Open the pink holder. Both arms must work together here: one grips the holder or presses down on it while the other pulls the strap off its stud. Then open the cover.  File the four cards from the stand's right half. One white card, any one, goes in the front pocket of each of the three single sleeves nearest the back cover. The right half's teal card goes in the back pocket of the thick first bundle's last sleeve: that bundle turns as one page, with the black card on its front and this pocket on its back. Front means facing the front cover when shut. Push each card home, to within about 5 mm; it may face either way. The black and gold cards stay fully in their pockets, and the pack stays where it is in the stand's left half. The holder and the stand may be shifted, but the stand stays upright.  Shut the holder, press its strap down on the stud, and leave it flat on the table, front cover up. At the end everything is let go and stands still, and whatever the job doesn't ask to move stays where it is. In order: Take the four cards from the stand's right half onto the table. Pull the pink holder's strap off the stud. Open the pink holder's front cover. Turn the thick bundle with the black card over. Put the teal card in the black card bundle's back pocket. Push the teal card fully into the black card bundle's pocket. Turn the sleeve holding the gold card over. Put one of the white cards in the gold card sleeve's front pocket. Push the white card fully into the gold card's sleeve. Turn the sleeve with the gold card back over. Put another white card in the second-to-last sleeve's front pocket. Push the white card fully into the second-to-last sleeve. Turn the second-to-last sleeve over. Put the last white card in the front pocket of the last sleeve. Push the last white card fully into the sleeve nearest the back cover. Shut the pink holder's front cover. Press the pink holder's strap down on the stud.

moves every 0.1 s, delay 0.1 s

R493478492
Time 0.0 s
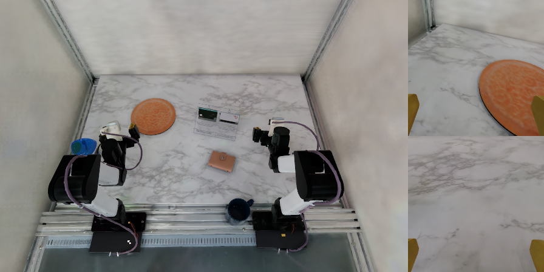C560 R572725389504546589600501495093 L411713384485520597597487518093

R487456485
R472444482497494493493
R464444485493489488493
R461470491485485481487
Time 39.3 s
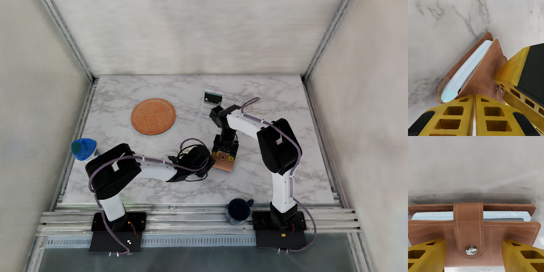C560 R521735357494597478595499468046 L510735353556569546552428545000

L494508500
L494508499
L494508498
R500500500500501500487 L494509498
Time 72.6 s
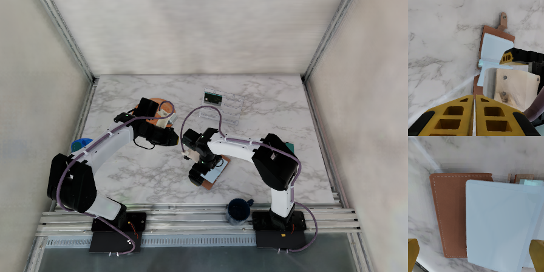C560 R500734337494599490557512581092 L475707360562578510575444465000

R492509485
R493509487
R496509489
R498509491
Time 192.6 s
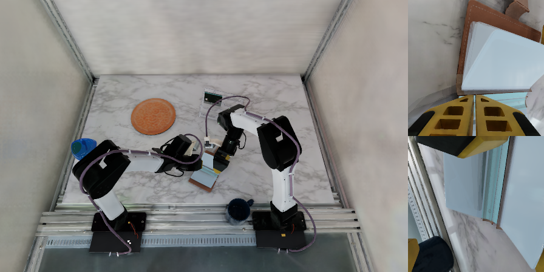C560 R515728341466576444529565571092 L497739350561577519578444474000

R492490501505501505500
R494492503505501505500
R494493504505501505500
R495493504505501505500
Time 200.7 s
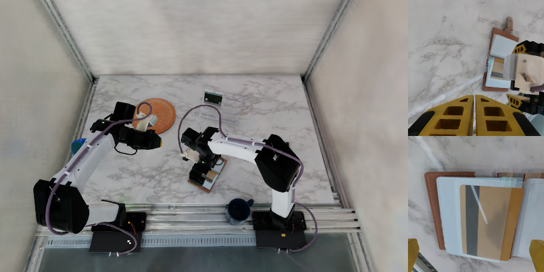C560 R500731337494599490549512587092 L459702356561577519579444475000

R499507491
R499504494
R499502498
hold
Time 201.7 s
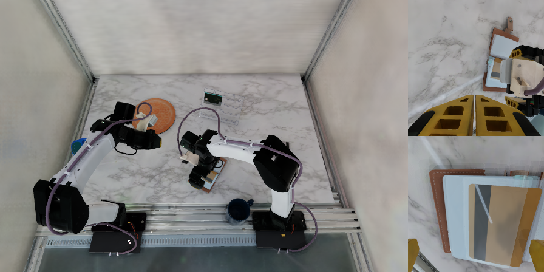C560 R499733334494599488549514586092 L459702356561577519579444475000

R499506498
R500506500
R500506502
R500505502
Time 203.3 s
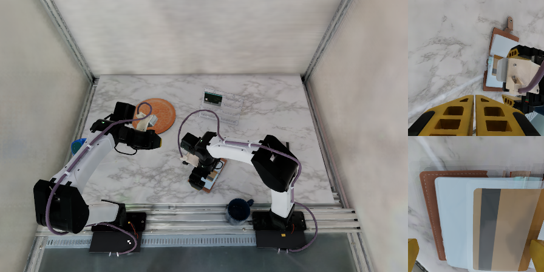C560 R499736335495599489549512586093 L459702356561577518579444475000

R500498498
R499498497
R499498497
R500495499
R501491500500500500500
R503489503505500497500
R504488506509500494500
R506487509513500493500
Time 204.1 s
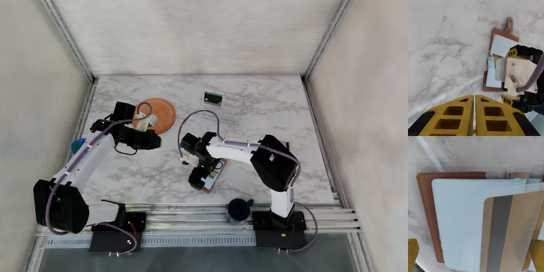C560 R499736335495599489549512586093 L459702356561577518579444475000

R507487512516500491500
R509488515518501490500
R510488518520501489500
R510488518519502491500
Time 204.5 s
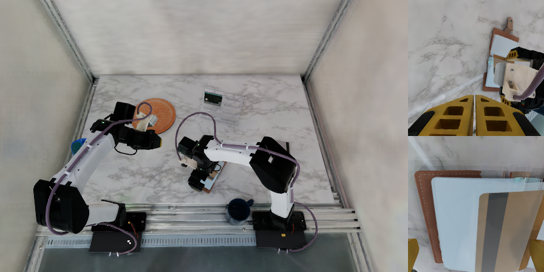C560 R500736335500600497547503588093 L459702356561577518579444475000

R509488517515502493500
R508488515512503495500
R507488513510502496500
R506488512509502497500
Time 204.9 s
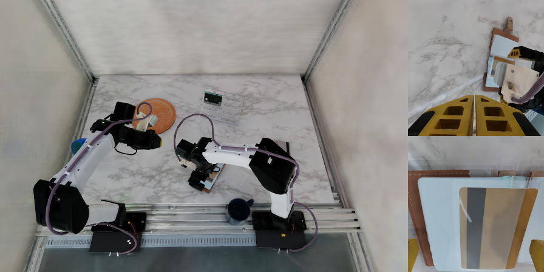C560 R501736336505600504547494588093 L459702356561577518579444475000

R506488511508502497500
R505488509507501497500
R503489508506501498500
R501489506505500500500
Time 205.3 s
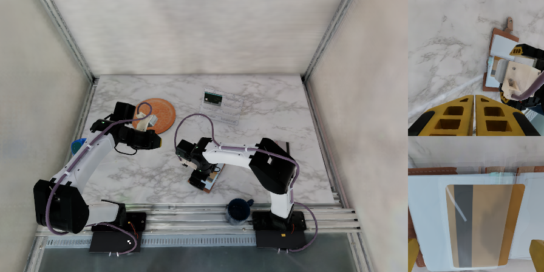C560 R502736338508599508548489587093 L459702356561577518579444475000

R498490505504500501500
R496492503502500502500
R496496502
R498499500
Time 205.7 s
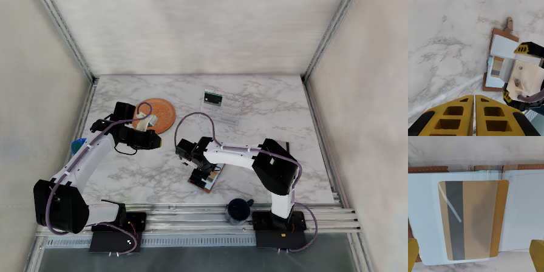C560 R502733339508599512548486586093 L459702356561577518579444475000

R499501499
hold
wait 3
R498500498494500504487
R497499496488500507487
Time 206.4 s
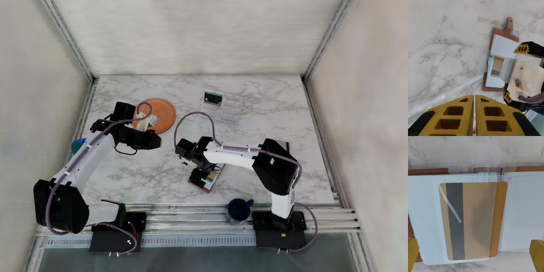C560 R502733339508599512548486586090 L459702356561577518579444475000

R496500495484500509481
R496500495483499510488
R497504493487498508493
R497508491490497505500
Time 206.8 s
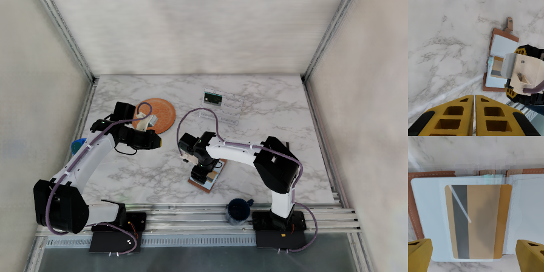C560 R501733339501600501551499586069 L459702356561577518579444475000

R497508492493497503500
R499508494495498502500
R500508496496498501500
R501508497497498501500
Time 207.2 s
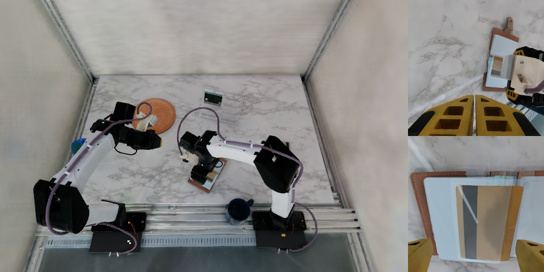C560 R500733337498600496550504587069 L459702356561577518579444475000

R501508497497498500500
R501508497497499500500
R501508498
R502508499
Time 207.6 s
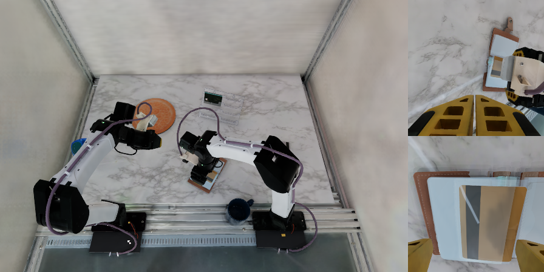C560 R500733337497600495549506587069 L459702356561577518579444475000

R502508499
R502507500
R501506500
R500503501
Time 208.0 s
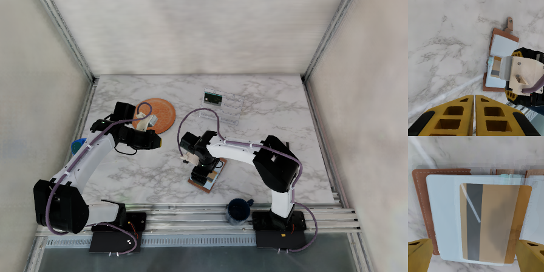C560 R501734336498600494549507587069 L459702356561577518579444475000

hold
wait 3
R500502501
R501505502
R501507502
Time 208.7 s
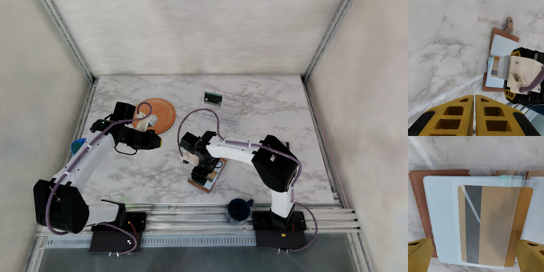C560 R501735337498600493549507587069 L459702356561577518579444475000

R501508501
R501505500
R500503500
R501502499
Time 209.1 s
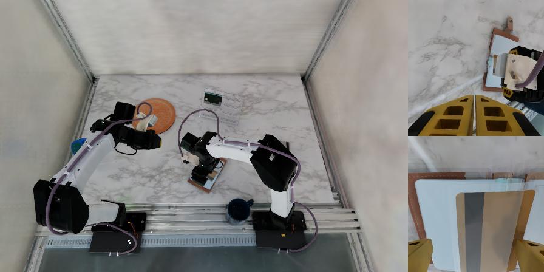C560 R501736337497600494549507587069 L459702356561577518579444475000

R501502499
R501502499
R501502499
R501502499
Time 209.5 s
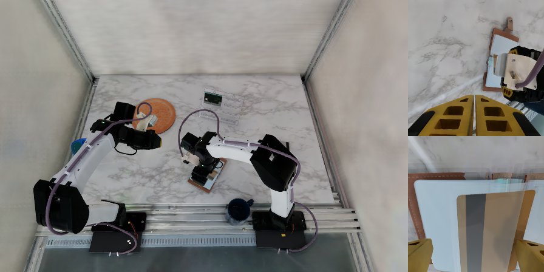C560 R501736337497600494549507587069 L459702356561577518579444475000

hold
hold
hold
hold
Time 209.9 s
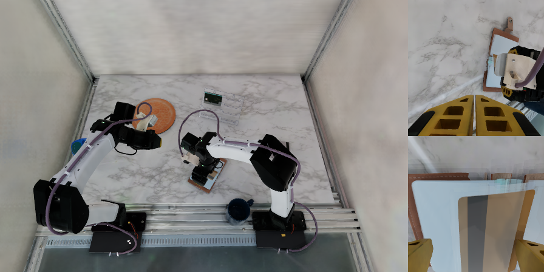C560 R501737337497600494549507587069 L459702356561577518579444475000

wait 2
R501500500500499500495
R501500501500499500495
R502500501499500500492
R502500501499500500495
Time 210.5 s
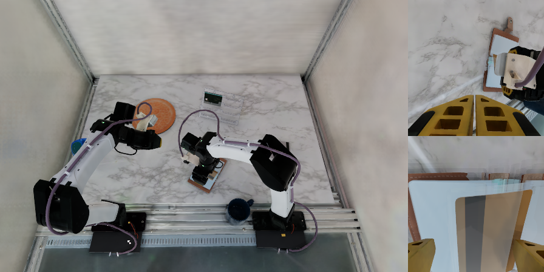C560 R501737338498600495549506587063 L459702356561577518579444475000

R502500502499500500492
R502500502499500500495
R502500502499500500492
R501500502499500500495
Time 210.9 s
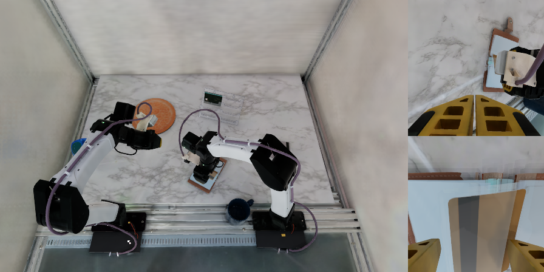C560 R502737339498600495548506587054 L459702356561577518579444475000

hold
hold
R501496502503500498500
R502492503507500496500
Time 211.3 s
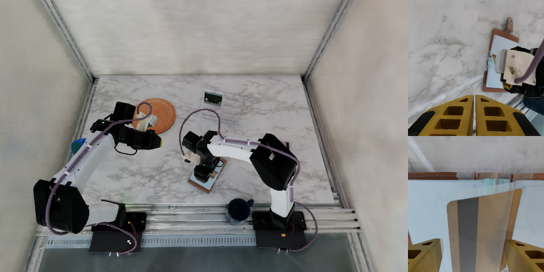C560 R502737339498600495548506587051 L459702356561577518579444475000

R504488506511501494500
R505483510514501492500
R507478512515502492500
R508474515516502492500
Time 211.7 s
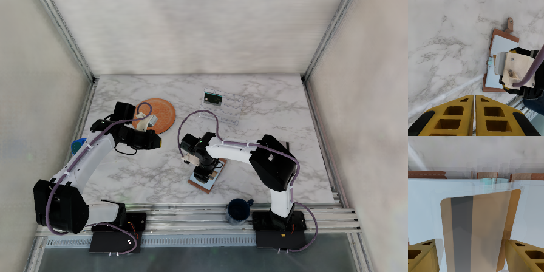C560 R503737339502600500547499588051 L459702356561577518579444475000

R509470520517503493500
R509467524517503494500
R508466526516503496508
R508465526515502497508
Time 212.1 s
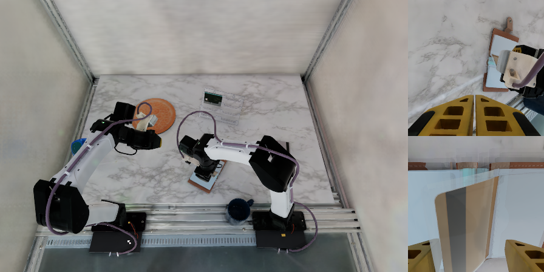C560 R505736342511599509546487588052 L459702356561577518579444475000

R509467527513502499511
R509469527512501500506
R507470523510502501500
R506471523509501501506
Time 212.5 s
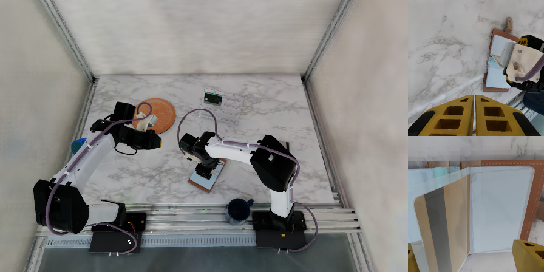C560 R508734346515598514546480587064 L459702356561577518579444475000

R504471521508500502506
R504472522508500502500
R503473519508500502500
R502473518508500502506
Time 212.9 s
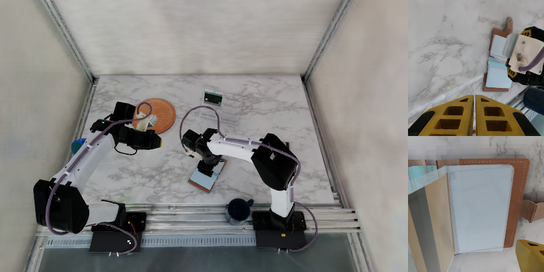C560 R510734349515598515546479586069 L459702356561577518579444475000

R501473518508500503506
R502473520508501503500
R502473521508501503500
R500473519508501503500
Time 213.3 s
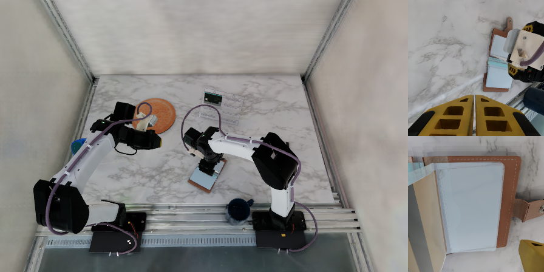C560 R511734351516598515546479587074 L459702356561577518579444475000

R498473516508501503500
R498474514508500503500
R498475513508501503500
R498475513508501503500
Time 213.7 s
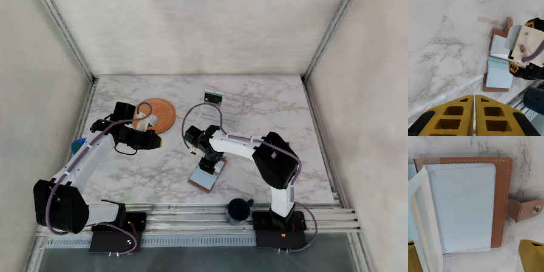C560 R512733352515598515546479587074 L459702356561577518579444475000

R498475513508501503500
R499477512507501502500
R500483508505501501500
R502493503
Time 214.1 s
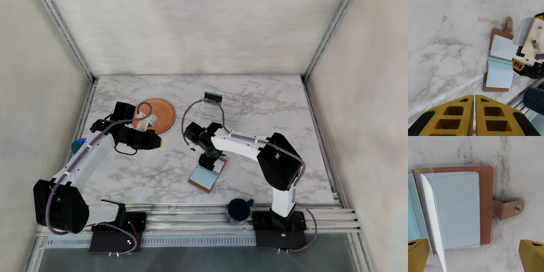C560 R510728355512597521547475585074 L459702356561577518579444475000

R503501499
R502503498
R501503498
R500503499
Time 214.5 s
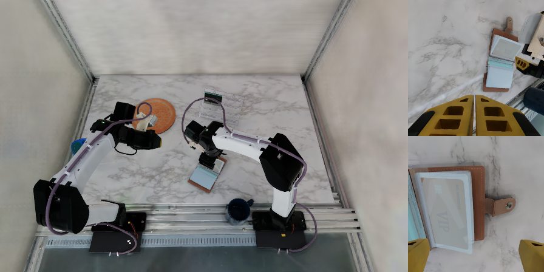C560 R511726356513597523547474585074 L459702356561577518579444475000

R500503499
R500503499
R500502499
R500502499
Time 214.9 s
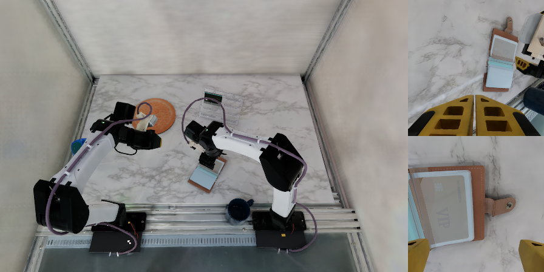C560 R511726356513597523547474585074 L459702356561577518579444475000

R500502499
R500502499
R500502499
R500502499
R500502499
R500502499
R500502499
R500502499
R514497501498498501500
R528493503497496501500
R529492503497496501500
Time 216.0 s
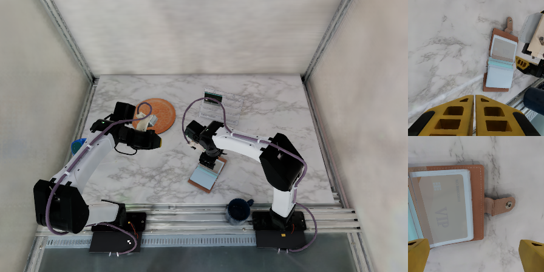C560 R513727356514597522547474585074 L459702356561577518579444475000

R532491504498494503500
R532495503497491504500
R535500502496490504500
R536501507497490505506
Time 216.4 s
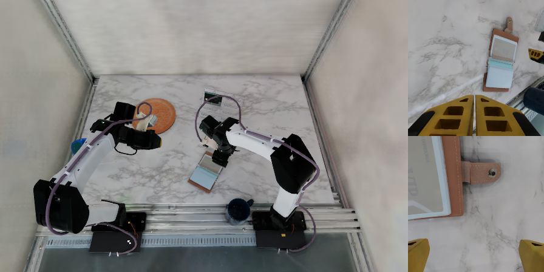C560 R526726357515597517545478586074 L459702356561577518579444475000

R533502508499489506506
R530501509499488507500
R530501510500488507500
R530501511500487507500
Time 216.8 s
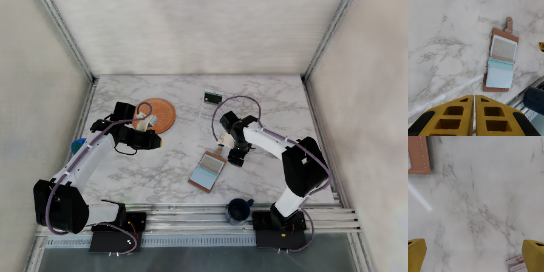C560 R541728358514598512542483589080 L459702356561577518579444475000

R529502510500487506500
R530502510500487506505
R531503510500487506505
R531503510500487506500
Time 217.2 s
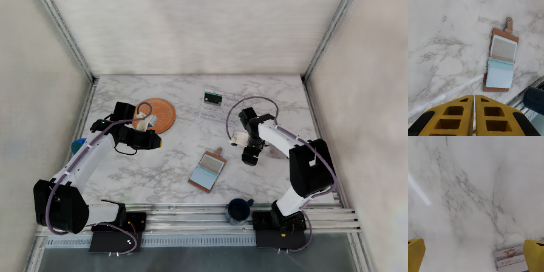C560 R554729360511599508537488592083 L459702356561577518579444475000

R532502511501487506500
R532502511501486506500
R531504510500487506500
R532505510500486505505
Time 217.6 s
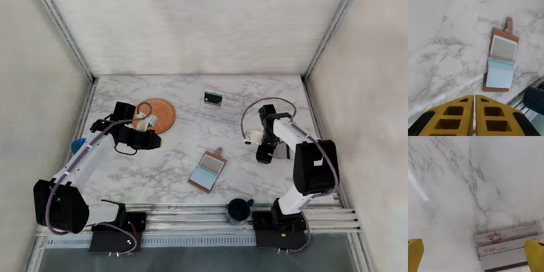C560 R568730363508599506532492594084 L459702356561577518579444475000

R532507511499486505505
R532508513499487505500
R532507516499487505500
R529503518501487505500
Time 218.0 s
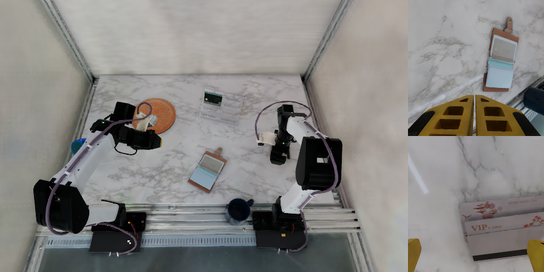C560 R581733363506600501526497596089 L459702356561577518579444475000

R525502517501488505500
R520502514501489504500
R511502511501491504500
R507504508501492504500
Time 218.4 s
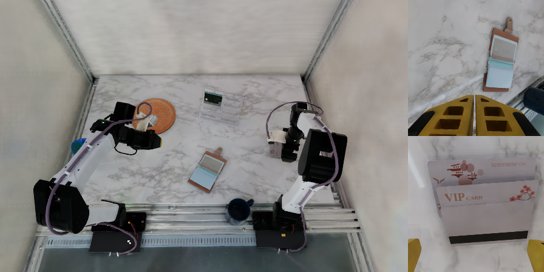C560 R590734366504600500520499598089 L459702356561577518579444475000

R506505508501494504500
R506506509501495504500
R506506510502495504500
R505505510502496503500
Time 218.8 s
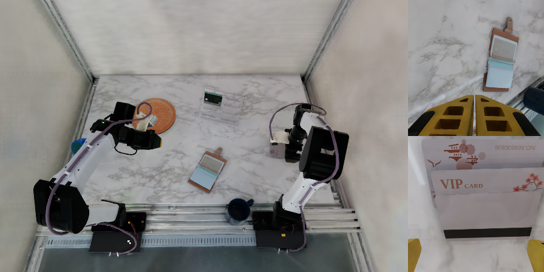C560 R593736366503600498516501599089 L459702356561577518579444475000

R505504511503496503500
R505505513503496503500
R505504513503496503500
R503503513504497503500
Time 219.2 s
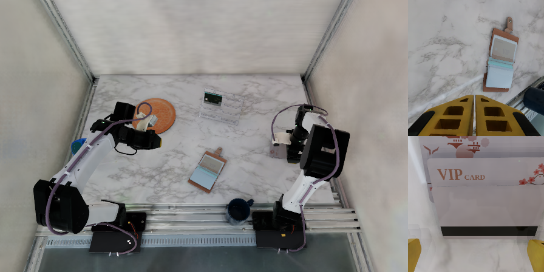C560 R595737365502600497515503599089 L459702356561577518579444475000

R501501512504498503500
R499500511504498502500
R499500511504498502500
R499500511504498502500
R499500511504498502500
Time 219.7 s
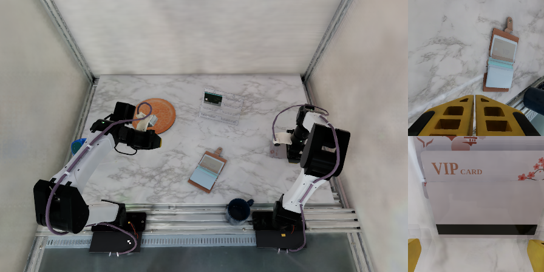C560 R596738366502600497514503599089 L459702356561577518579444475000

R499500509503498502500
R499501506502499502500
R499501503
hold
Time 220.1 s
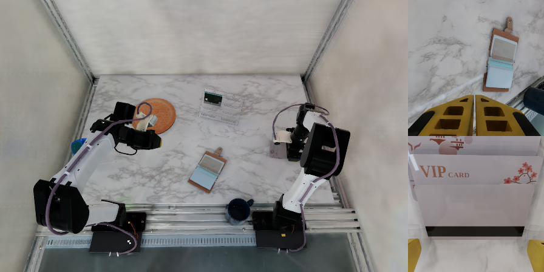C560 R596738368500600500512500599089 L459702356561577518579444475000

hold
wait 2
R501502500
R502504500
R502504499
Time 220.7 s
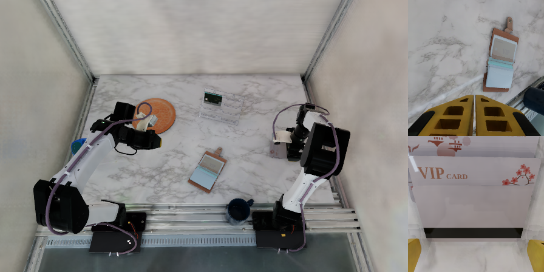C560 R596738369500600500512500599089 L459702356561577518579444475000

R501503499
hold
R500501498
R500501498
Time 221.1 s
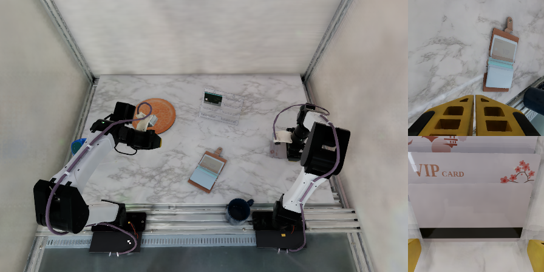C560 R596739369500600500512500599089 L459702356561577518579444475000

R499501498
R499502498
R499501498
R499501498
R499501498
R499502498
R499501498
R499501498
R499501498
R499501498
R499501498
R499501498
R500501498
R500501498
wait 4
R500501500
R500502500
R500504499
R500504500
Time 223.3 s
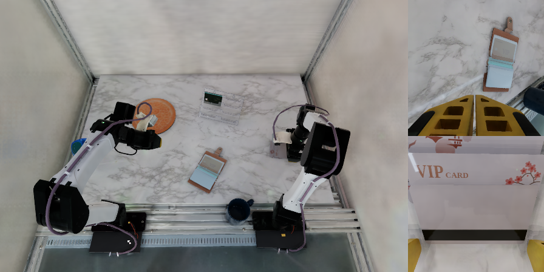C560 R596739368500600500512500599089 L459702356561577518579444475000

R500503500
R500502501
R500501502
hold
hold
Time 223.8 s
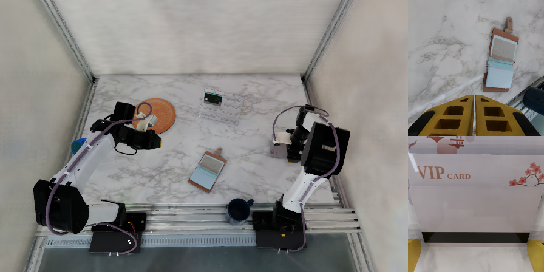C560 R596740368500600500512500599089 L459702356561577518579444475000

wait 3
R500502500499501500500
R500503499
R500503499
R500503499
R500503499
R500503499
R501503499
R500503499
R500503499
R500503499
R501503499
R501503499
R500502499
R500501500
R500501499499501500495
R500501499499501500495
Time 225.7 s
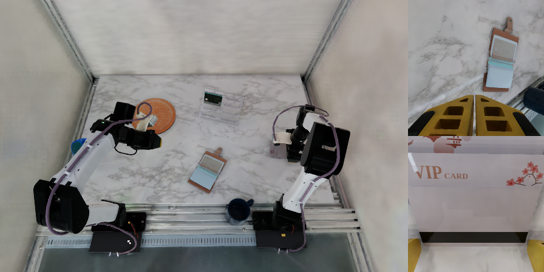C560 R596740368500600500512500599088 L459702356561577518579444475000

R500501500499501500495
hold
hold
hold
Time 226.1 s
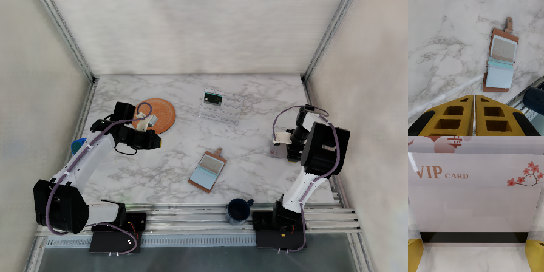C560 R596740368500600500512500599085 L459702356561577518579444475000

R501501500499501500495
R501501500499501500508
hold
hold
hold
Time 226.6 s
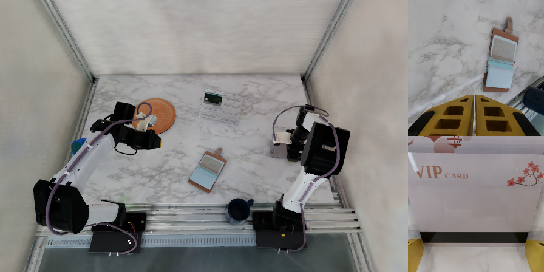C560 R596740368500600500513500599085 L459702356561577518579444475000

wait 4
R500499500
R500496500
R501493500
R501489500
R501480500
R500471500
R500473500
R500478499
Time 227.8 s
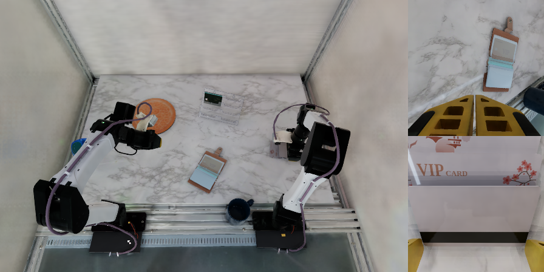C560 R596738369499600499513501599085 L459702356561577518579444475000

R500482497
R500483498
R500483500
R501483500
